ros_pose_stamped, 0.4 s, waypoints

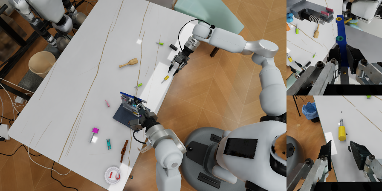R 494 -330 29, 22 74 -63, 95 -30 -2, 37. L 581 -2 311, 70 -57 -43, 50 -4 87, 16. Camera 450 205 1100, 13 -28 -95, -91 -41 0
right_pose: {position: {x: 0.4941, y: -0.3303, z: 0.0290}, orientation: {x: -0.731, y: -0.530, z: -0.340, w: 0.262}}
right_gripper: {position: 0.0375}
left_pose: {position: {x: 0.5806, y: -0.0022, z: 0.3108}, orientation: {x: 0.703, y: 0.468, z: 0.159, w: 0.511}}
left_gripper: {position: 0.0161}

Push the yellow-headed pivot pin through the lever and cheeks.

right_pose: {position: {x: 0.5065, y: -0.3030, z: 0.0149}, orientation: {x: -0.729, y: -0.520, z: -0.363, w: 0.258}}
right_gripper: {position: 0.0382}
left_pose: {position: {x: 0.5806, y: -0.0022, z: 0.3109}, orientation: {x: 0.703, y: 0.468, z: 0.160, w: 0.511}}
left_gripper: {position: 0.0000}
